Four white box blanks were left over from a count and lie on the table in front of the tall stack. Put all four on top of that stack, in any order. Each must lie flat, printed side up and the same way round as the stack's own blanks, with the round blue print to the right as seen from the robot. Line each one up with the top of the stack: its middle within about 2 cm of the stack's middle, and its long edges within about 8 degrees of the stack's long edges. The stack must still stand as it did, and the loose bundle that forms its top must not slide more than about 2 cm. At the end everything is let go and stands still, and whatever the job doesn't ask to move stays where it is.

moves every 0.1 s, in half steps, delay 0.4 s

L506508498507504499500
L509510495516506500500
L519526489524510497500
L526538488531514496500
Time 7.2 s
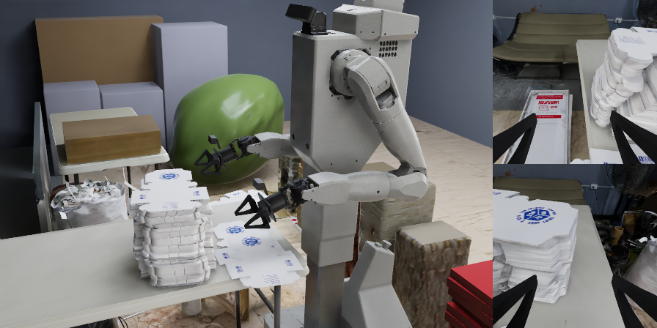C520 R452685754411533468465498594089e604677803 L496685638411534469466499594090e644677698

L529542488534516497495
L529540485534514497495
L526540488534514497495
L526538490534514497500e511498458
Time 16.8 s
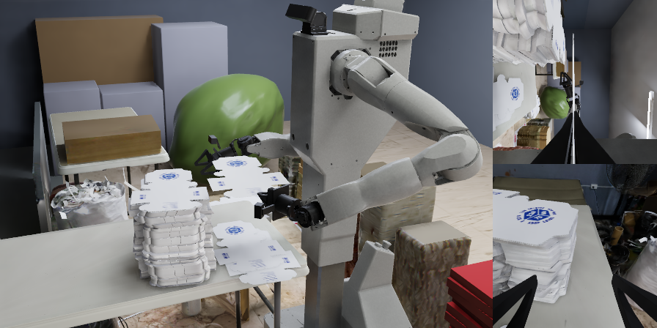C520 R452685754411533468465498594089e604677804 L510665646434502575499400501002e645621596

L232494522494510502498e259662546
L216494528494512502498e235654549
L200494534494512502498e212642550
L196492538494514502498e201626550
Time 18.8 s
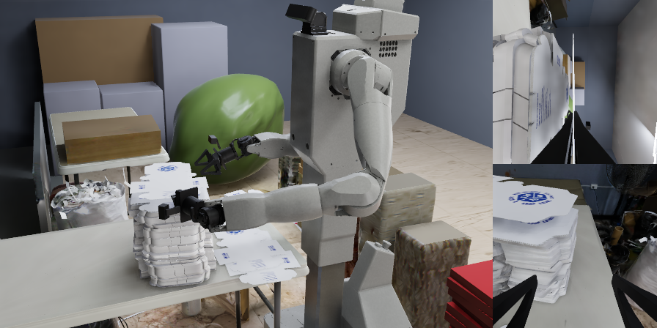C520 R452685754411533468465498594089e604677804 L442669650438505579498400505002e583652607

L502506490
L501504492
hold
hold
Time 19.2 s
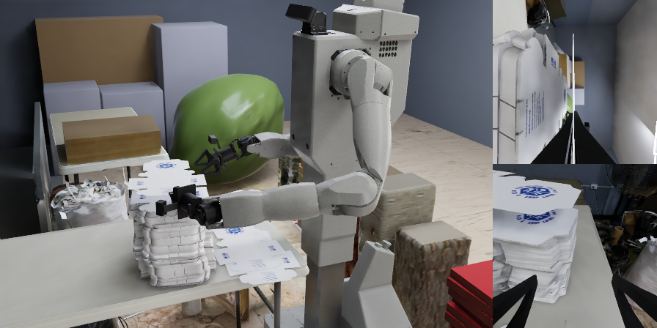C520 R452685754411533468465498594089e604677804 L440667651439504579500400505002e581652608

hold
hold
L500510500
L502520499
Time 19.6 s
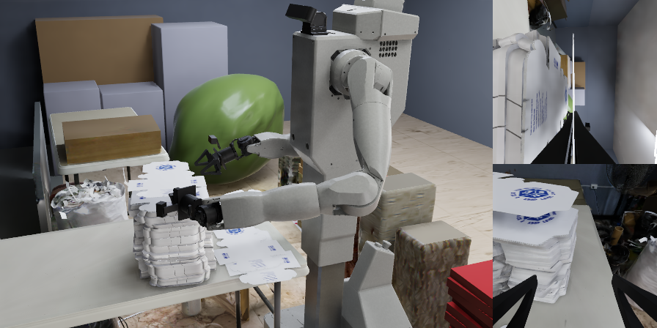C520 R452685754411533468465498594089e604677804 L440667650438505579499400506002e582651607

L502528499
L503532500e493494495
L500512506503502500516e492484488
L497492503500502500516
L491470492491498502516
L494476490480498499506
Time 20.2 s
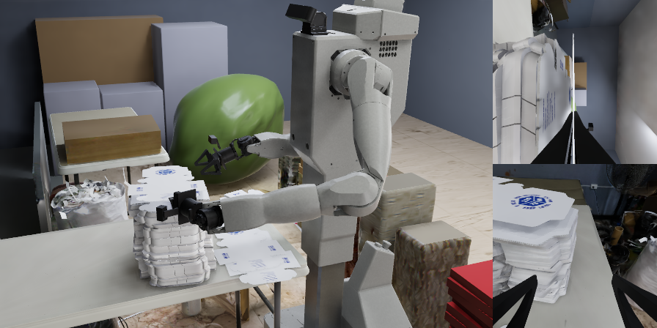C520 R452685754411533468465498594089e604677804 L441671648438506578499400507002e582651607

L498486501473500497507
L497488505469500498506
L495488507466500498508e495462470
L498488507466502498506e493460471
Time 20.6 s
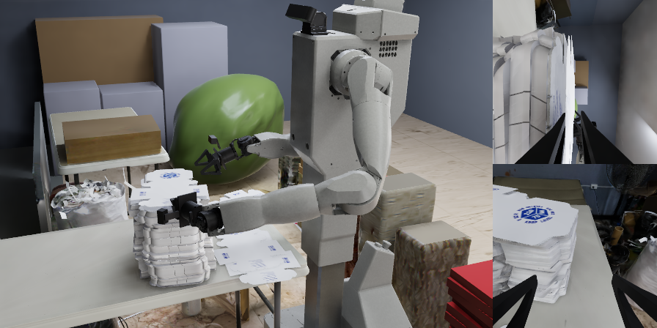C520 R452685754411533468465498594089e604677804 L441674650439508579497400508018e581650606

L496482501466502498508
L492478499466500498505
L493482504469500498506
L495486510473500500500
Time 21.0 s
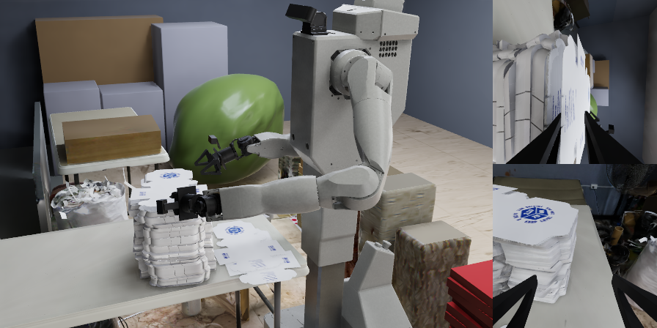C520 R452685754411533468465498594089e604677804 L441673650440527575494404529027e581645602

L500494497484500500500
L504496483
L507498465
L506500455
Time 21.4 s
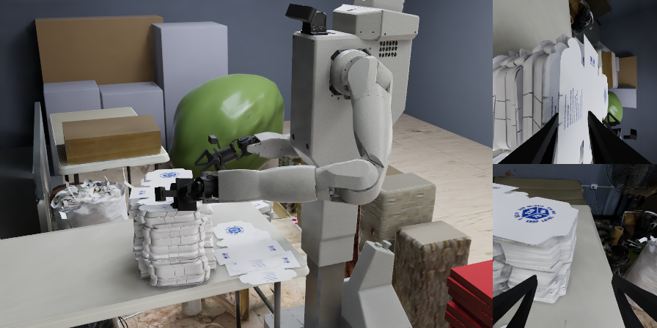C520 R452685754411533468465498594089e604677804 L440672650441548566490416553036e580639598

L505500461e507476483
L505500472e505476485
L500490473
L497488479
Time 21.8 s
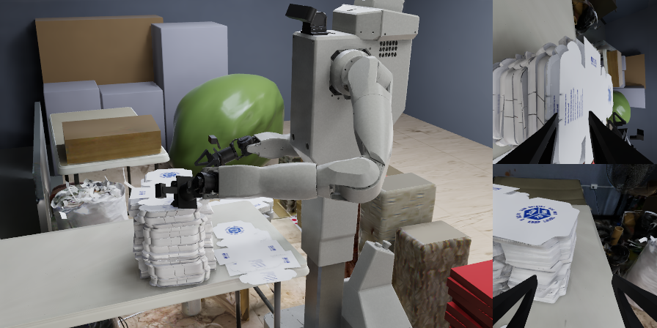C520 R452685754411533468465498594089e604677804 L441671647442550564491418557037e580637596

L498490483
L500492484
L501494483
L501494483e501480489
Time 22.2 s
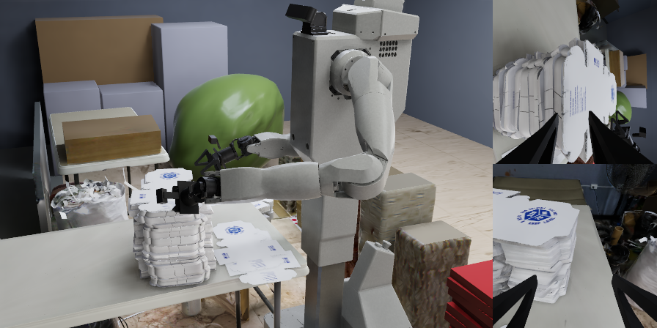C520 R452685754411533468465498594089e604677804 L443672642442551563490418557037e582634594

L499494490e499480490
L495488491
L493490495
L497496500
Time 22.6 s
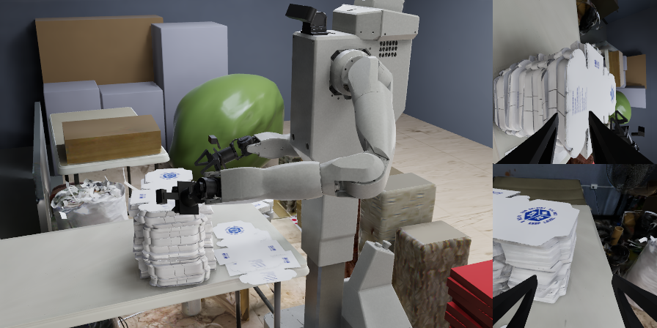C520 R452685754411533468465498594089e604677804 L443672640442551564490418557037e582633594

L497496503
L498498501
R506510498502492499500 L507506499503500500500
R513518494506482498500 L517512498504500502500
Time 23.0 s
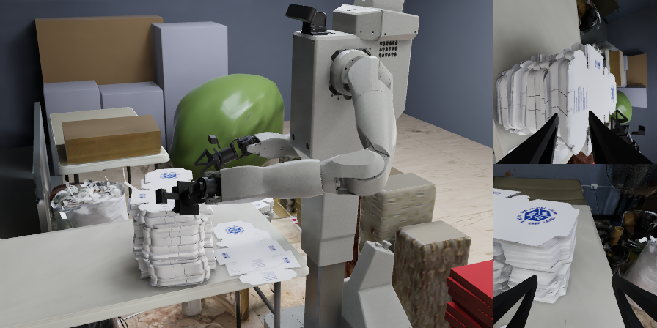C520 R452685754411533468465498594089e604677804 L443671638442551563490418557037e582630592

R520530493510470496500 L542532490507498502509
R524540495513464494500 L568556483511498501509
R527546495515462492500 L592576481516498500513
R526544496513464494500 L602588480516498500509
R527544495513462494500 L607592486517498498511
R529546493513462494500 L607590489517496498507
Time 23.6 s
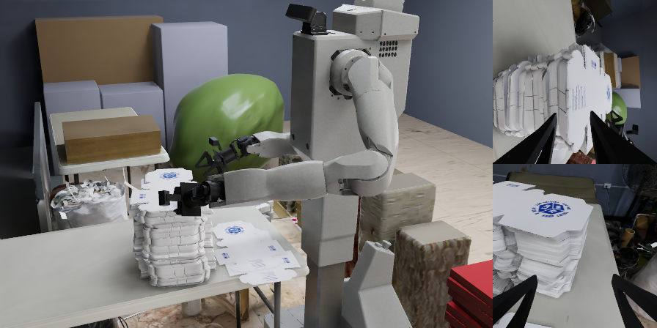C520 R455688751418536456451496587089e601676812 L446672637440545566493415552042e586631592

R530546492513462494495 L604586491518496500510
R529546493513462494495 L604586491518498500507
R529546491513462494500 L604588497518498500508
R526546493512462495500 L601590494516496500505
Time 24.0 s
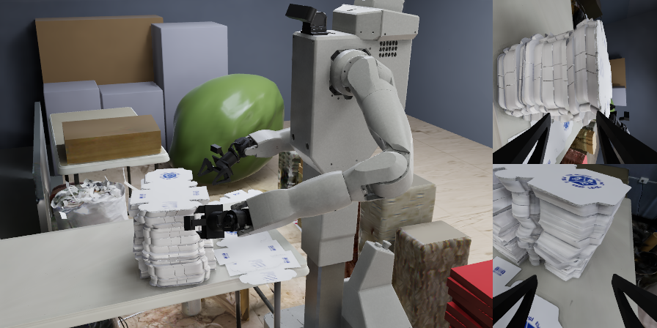C520 R460696749434544439430492571089e595672829 L464686634438535570494409541057e600631590

R525546492513462497500 L602590498518496500506
R526548493513462497500 L602590501518498500500
R527550492512462495500 L595588505518498500500
R526550493512464495500 L589582510517498501500
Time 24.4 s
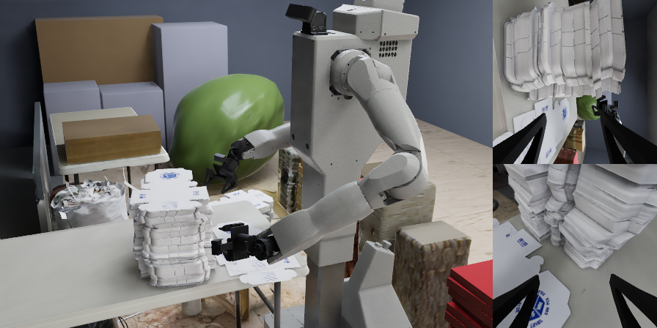C520 R468706747455552428413492549084e586668842 L483701634436523573497404528067e611632591

R527552492513464497500 L578572516517498501500
R529552491513462497500 L571568517516498500500e523542533
R529554491512462495500 L559556512513498499500e519538531
R527556492512464495500 L556552515513498499500
